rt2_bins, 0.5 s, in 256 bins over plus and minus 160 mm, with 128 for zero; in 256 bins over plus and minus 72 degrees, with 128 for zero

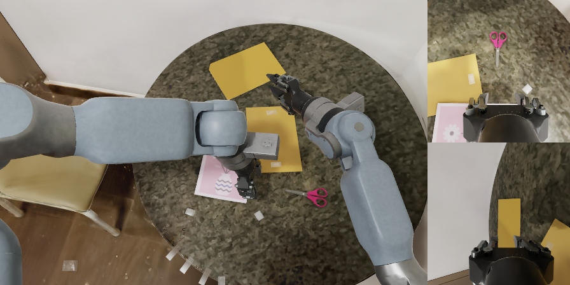R 707 -100 72, 71 49 -50, -41 -28 -87, 33. L 437 -81 32, -3 -32 -95, -99 10 0, 58. Camera 151 0 910, 41 3 -91, 8 -100 0

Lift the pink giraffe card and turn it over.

0 128 128 128 128 128 128 172 129 128 128 128 128 128 109
